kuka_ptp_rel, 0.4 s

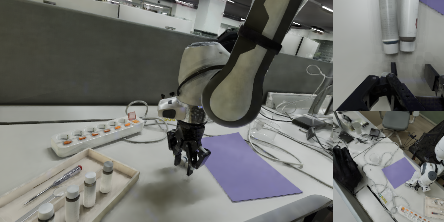R joints -3 25 1 -144 -41 170 -68, 442 9 24, 4 -13 -99, -96 -28 0, 47. Camera 75 327 366, 80 -49 -36, -45 -87 18

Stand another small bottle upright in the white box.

PTP_REL {A1 -2.82, A2 0.55, A3 0.23, A4 0.89, A5 0.31, A6 -0.02, A7 -2.92}
GRIP(46.0)
